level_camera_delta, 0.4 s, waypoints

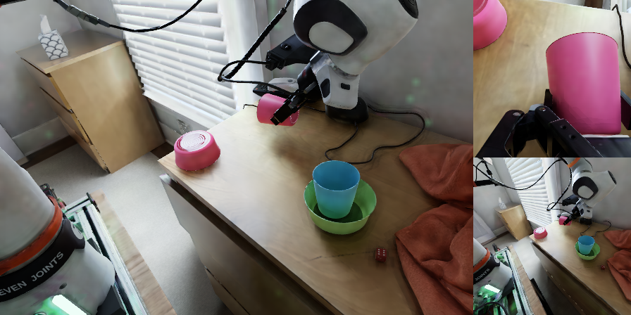R 50 384 632, -53 74 42, 62 0 78, 65. Camera 450, -10 62 78, 99 16 0

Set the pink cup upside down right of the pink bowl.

R499494497494500493460
